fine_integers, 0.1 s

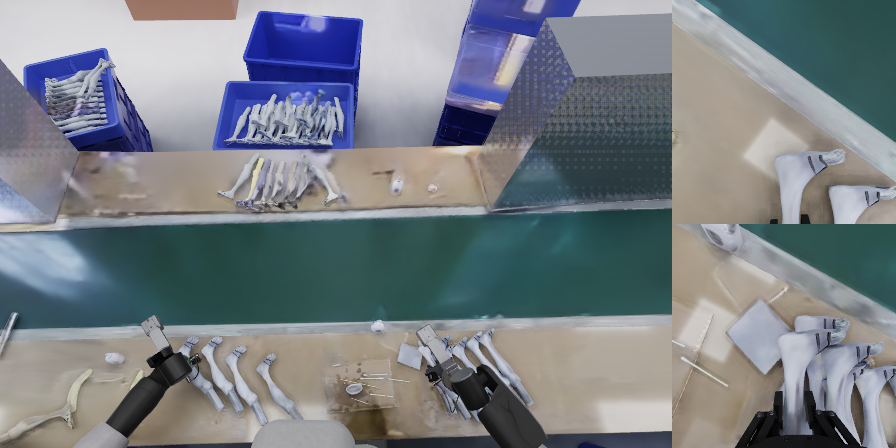R 292 -327 74, 34 5 -94, 44 -89 11, 19. L 314 391 36, 16 12 -98, 61 -79 0, 21. Camera 78 -29 1309, 49 -2 -87, -3 -100 1
29189,-32744,7412,29806,7175,5469,1940,31365,39058,3573,-29061,-9855,-2902,2132

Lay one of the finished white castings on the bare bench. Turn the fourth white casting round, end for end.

29203,-33875,10810,29788,6885,5515,0,31246,39322,6951,-29575,-8238,-3096,0
